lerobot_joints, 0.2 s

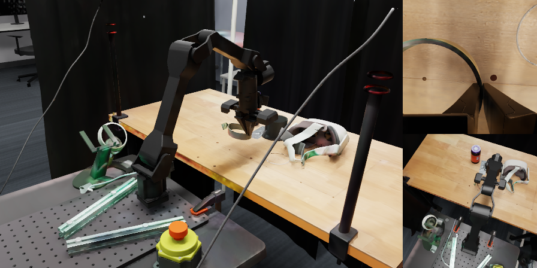R joints 8 115 89 -58 1 0, 398 55 81, 11 1 -99, 15 -99 1, 2. Camera -386 -706 547, 56 72 -40, 79 -61 0
{"j1.pos": 8.2, "j2.pos": 114.6, "j3.pos": 88.9, "j4.pos": -58.0, "j5.pos": 0.6, "j6.pos": -0.3, "grip.pos": 2}

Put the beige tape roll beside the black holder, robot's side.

{"j1.pos": 9.1, "j2.pos": 123.9, "j3.pos": 99.1, "j4.pos": -56.8, "j5.pos": 0.6, "j6.pos": -0.4, "grip.pos": 0}
